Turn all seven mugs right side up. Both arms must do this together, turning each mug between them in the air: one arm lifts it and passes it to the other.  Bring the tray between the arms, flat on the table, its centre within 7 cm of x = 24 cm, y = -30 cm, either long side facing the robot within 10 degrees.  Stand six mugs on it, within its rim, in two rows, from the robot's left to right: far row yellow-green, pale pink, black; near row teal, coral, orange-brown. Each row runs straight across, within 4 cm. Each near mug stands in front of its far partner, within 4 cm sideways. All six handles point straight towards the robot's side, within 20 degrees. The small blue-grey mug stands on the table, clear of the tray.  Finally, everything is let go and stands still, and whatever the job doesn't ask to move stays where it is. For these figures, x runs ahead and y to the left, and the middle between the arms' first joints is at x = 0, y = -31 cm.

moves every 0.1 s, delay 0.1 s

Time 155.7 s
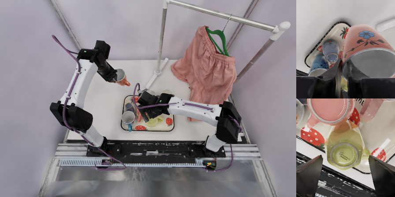C561 R499680322474589537584502554080 L449654364497594534566476571007

R498524501
R497518501
R498515501
R499513500
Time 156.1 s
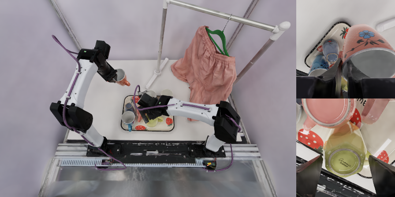C561 R499684323474589537584502554080 L449654364497594534566476571007

R500513499
R501513499499501498500
R501513499498501497500
R501512499498501497500
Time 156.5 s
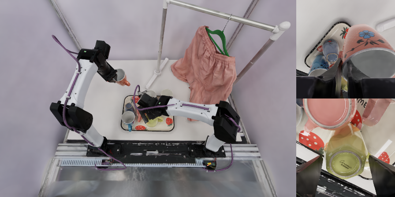C561 R498684323474589538585502553080 L449654364497594534566476571007

R500507499
R500501500500500500460
R499497500501500501460
R499496500501500501460
